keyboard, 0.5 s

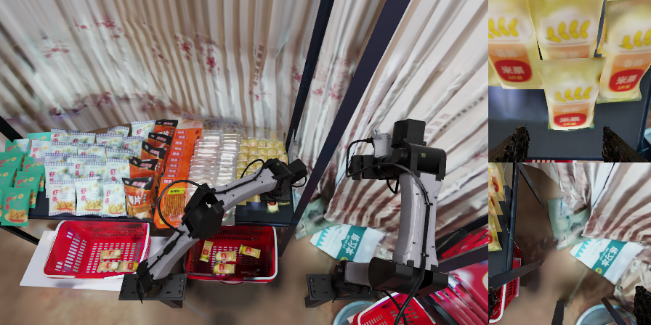R 380 663 428, -2 89 46, 100 1 1, 94. L 127 901 450, 3 98 19, 100 -3 1, 51. Camera 1415, 2 83 56, 100 -2 0

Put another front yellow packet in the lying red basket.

L> a1 f24 q1
